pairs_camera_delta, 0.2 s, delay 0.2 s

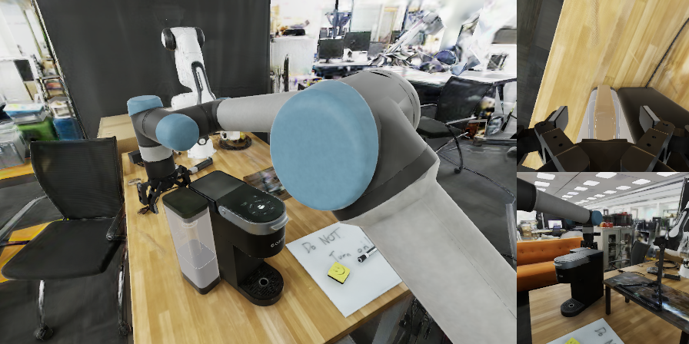R -257 92 727, 3 87 49, 67 -38 64, 83. Camera 682, -3 -87 -49

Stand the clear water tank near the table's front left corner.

position x=+0 y=+0 z=+0 rotation rx=-0.3 ry=+0.0 rz=-0.1 grip=-71
